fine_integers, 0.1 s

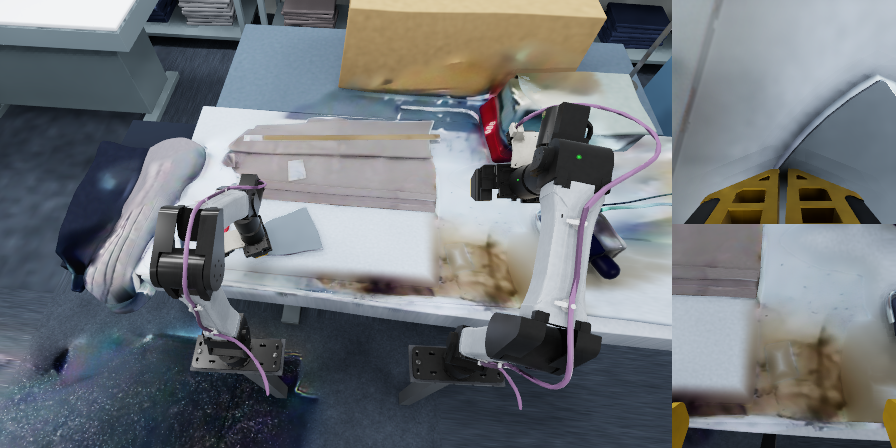R 282 -298 316, 47 -1 -88, 1 -100 2, 93. L 266 241 20, -1 -1 -100, 92 39 -1, 0. Camera -164 12 926, 50 3 -87, 5 -100 0
28159,-29837,31567,30294,264,7593,9300,26637,24056,1966,17393,26141,-265,0

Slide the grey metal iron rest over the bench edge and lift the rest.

28156,-29829,31583,30296,265,7601,9300,26647,24268,2045,17417,26175,-135,0
